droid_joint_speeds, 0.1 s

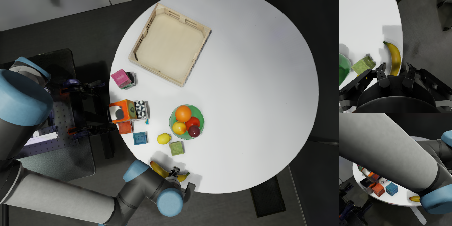R joints -229 -54 95 -132 -90 -15, 522 -403 82, 0 -1 -100, -56 -83 0, 62. Camera 562 -201 990, 2 8 -100, 97 -22 0

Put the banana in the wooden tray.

[0.00, 0.07, 0.02, -0.09, 0.00, 0.00, 0.27]
